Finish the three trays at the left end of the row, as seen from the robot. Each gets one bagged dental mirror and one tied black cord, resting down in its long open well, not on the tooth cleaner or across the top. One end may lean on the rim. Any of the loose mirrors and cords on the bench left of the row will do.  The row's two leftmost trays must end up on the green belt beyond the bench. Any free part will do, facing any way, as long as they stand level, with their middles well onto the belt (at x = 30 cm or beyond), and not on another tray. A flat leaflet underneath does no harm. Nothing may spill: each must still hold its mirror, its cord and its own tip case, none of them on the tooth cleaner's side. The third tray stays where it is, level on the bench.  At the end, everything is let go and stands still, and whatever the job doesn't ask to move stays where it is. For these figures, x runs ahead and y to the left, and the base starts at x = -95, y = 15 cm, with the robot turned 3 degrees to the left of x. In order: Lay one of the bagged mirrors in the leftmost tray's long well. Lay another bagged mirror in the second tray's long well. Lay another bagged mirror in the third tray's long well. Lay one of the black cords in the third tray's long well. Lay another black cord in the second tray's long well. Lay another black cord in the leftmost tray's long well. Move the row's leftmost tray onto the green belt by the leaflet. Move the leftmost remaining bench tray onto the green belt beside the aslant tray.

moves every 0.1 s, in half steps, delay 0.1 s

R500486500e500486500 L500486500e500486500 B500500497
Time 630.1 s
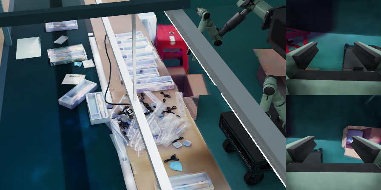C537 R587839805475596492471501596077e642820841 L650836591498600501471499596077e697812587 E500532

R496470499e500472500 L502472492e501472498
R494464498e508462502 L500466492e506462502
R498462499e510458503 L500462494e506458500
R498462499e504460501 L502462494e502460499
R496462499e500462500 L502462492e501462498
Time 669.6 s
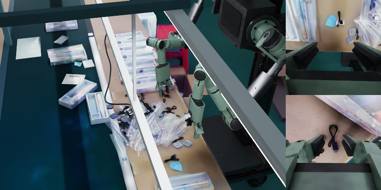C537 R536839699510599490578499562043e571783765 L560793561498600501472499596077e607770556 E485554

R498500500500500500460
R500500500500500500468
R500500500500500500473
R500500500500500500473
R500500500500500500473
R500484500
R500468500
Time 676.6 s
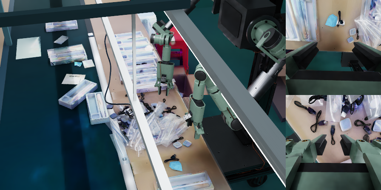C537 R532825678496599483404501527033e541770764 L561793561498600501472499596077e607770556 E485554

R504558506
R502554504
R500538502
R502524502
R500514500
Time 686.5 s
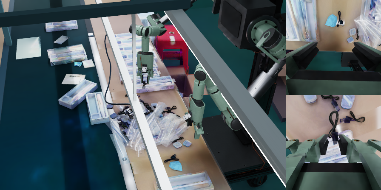C537 R507820707500600498403500523024e532766775 L561793561498600501472499596077e607770556 E485554

R577500567516580490490e562544493
R579502567514582486490
R579500567512582486490
R577502565510578486490
R573504563508576484490
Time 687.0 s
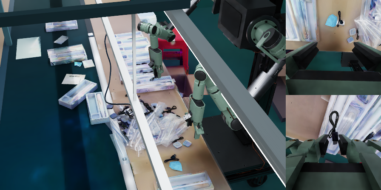C537 R527820724512599507446500584024e547776775 L561793561498600501472499596077e607770556 E485554

R555514545504554486490
R537526531502534492490
R516538514502518496490
R506548504
R500538500
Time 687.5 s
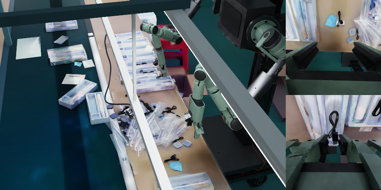C537 R537826733522597504481500598024e559783780 L560793561498600501472499596077e607770556 E485554

R502524502
R500510502
hold
hold
hold
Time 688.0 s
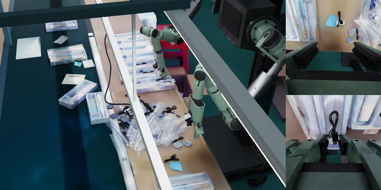C537 R537830733522597504481500598024e561784781 L560793561498600501472499596077e607770556 E485554

R500500500500498500538
R500500500500498500538
R500500500500500500535
R500500500500500500516
hold
hold
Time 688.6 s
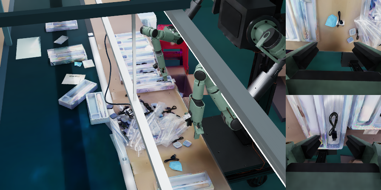C537 R537830733522597504480500598061e561784781 L560793561498600501472499596077e607770556 E485554

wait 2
R500490500
R502480500
R498474498500500504500
R494472494498500508500
R482484484494500524500
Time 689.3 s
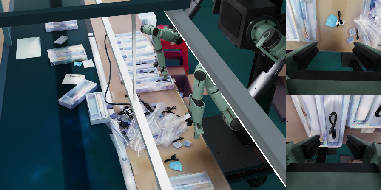C537 R537827733521598505480500598061e561784781 L560793561498600501472499596077e607770556 E485554

R472496476491500536500
R468500471491500546500
R465500467491500550500
R465500465489500552500
R465498467489500552500
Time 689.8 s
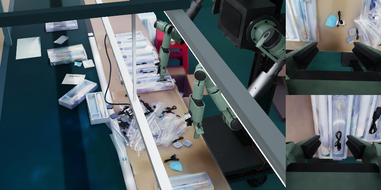C537 R528825725483598496481500598061e567786785 L560793561498600501472499596077e607770556 E485554

R467498469491498550500
R467498469491498548500
R478500480493500534500
R488500488498500520500
R492500494498500510500
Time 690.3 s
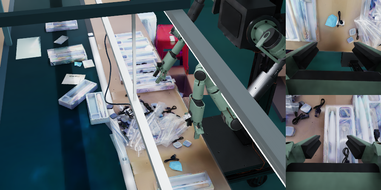C537 R520825718447584489481500598061e576790794 L560793561498600501472499596077e607770556 E485554

hold
hold
hold
hold
R500504500500500500507
R500510500500500500507
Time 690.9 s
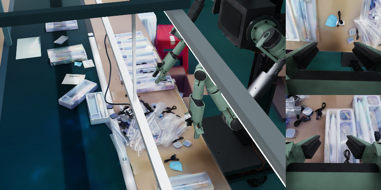C537 R520825717444582488480501598061e577790795 L560793561498600501472499596077e607770556 E485554

R502522498500500500507
R502532498
R502536498
R502534496
R502524496
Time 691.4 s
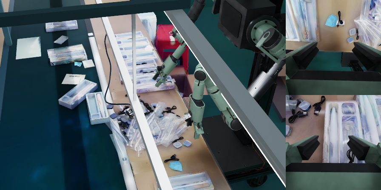C537 R520831716444582488480501598066e579790797 L560793561498600501472499596077e607770556 E485554

R500516498
R500506500
hold
hold
hold
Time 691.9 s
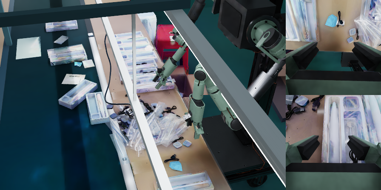C537 R520834716444582488480501598066e580790798 L560793561498600501472499596077e607770556 E485554

R500500500500500500460
R500500500500500500460
R500500500500500500460
R500500500500500500460
R500500500500500500460
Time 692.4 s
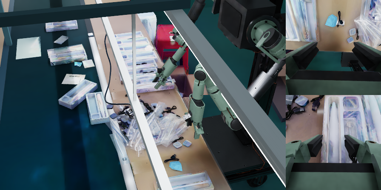C537 R520834716444582488481501598050e580790798 L560793561498600501472499596077e607770556 E485554

R500500500500500500460
R500484500
R500468500
R496446500
R494430502
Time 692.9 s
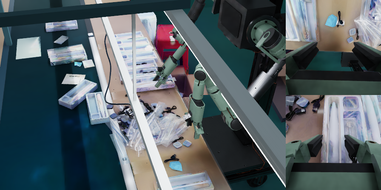C537 R521831717445583489480500598050e579790797 L560793561498600501472499596077e607770556 E485554

R466448515
R440472529
R411488547
R395496554
R387498562
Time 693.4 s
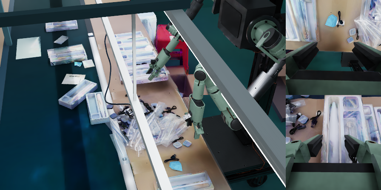C537 R507822723445582488480501598050e569787800 L560793561498600501472499596077e607770556 E485554

R387498560
R387498560500502500490e457476541
R389498560e459476535
R389498560
R389496560
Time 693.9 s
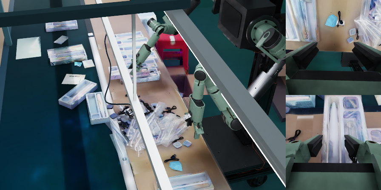C537 R478822739445583489480500598050e557781812 L560793561498600501472499596077e607770556 E485554

R387494560500502500490
R387496560
R387496560
R389496560500502502490
R389494558
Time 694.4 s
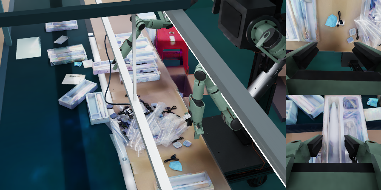C537 R449822755445583489481500598050e545773819 L560793561498600501472499596077e607770556 E485554

R389496558
R387494558498504500490
R387494558
R391494554
R395494552
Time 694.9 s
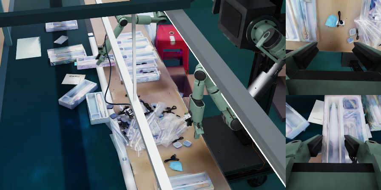C537 R420823770445583490482500598050e533764818 L560793561498600501472499596077e607770556 E485554

R423492537
R450492521
R476496510
R492496502
R500498498
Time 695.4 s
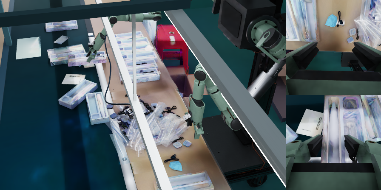C537 R406823778445583490483500599050e525757815 L560793561498600501472499596077e607770556 E485554

hold
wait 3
B505501504
B510501507
B515501510
B519501511
